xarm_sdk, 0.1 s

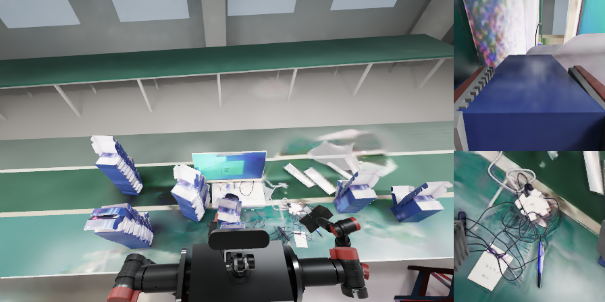R 316 -411 325, 59 -1 -81, 46 -81 35, 70. L 413 112 71, 98 -19 -11, 11 -2 99, 38. Camera -94 25 1356, 66 0 -75, -3 -100 -3
right.set_servo_cartesian([315.6, -410.7, 325.1, 156.6, -28.1, 41.1])
right.set_gripper_position(850)
left.set_servo_cartesian([413.5, 112.1, 71.1, 96.4, 0.0, 78.9])
left.set_gripper_position(466)

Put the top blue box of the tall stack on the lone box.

right.set_servo_cartesian([315.7, -410.7, 325.1, 156.6, -28.2, 41.1])
left.set_servo_cartesian([413.9, 112.2, 68.4, 96.6, -0.1, 79.0])
left.set_gripper_position(383)
